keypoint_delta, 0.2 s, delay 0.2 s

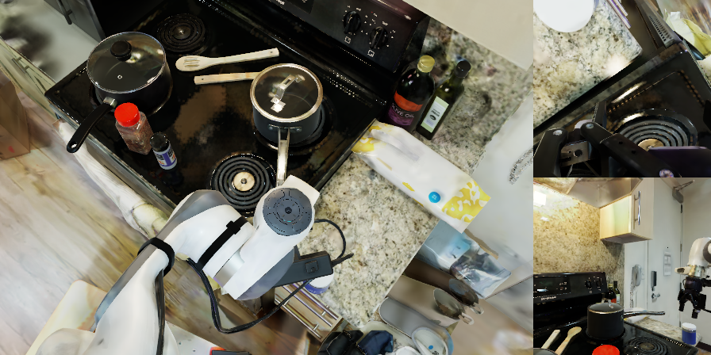R 1 900 312, -6 97 23, -97 -1 -22, 88. Camera 1003, -1 89 45, 100 1 0

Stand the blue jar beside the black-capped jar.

R559505469502504479509504485
